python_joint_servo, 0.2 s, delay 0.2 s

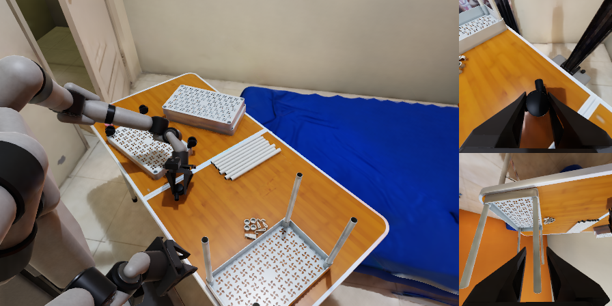R joints -60 110 -123 -145 -123 15 -36, 218 -228 198, 69 -5 -72, 8 100 1, 36. L joints -23 40 -46 -81 -1 -32 -79, 333 69 49, -46 -63 -63, -78 62 -6, 37. Camera 134 -507 860, 40 56 -73, 82 -58 0
right.servo_j([-1.044, 1.917, -2.140, -2.535, -2.153, 0.255, -0.625])
right.gripper.move(0.036)
left.servo_j([-0.403, 0.704, -0.796, -1.415, -0.011, -0.553, -1.384])
left.gripper.move(0.037)

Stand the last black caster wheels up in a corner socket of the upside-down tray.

left.servo_j([-0.562, 0.898, -0.884, -1.692, -0.126, -0.478, -1.348])
left.gripper.move(0.000)
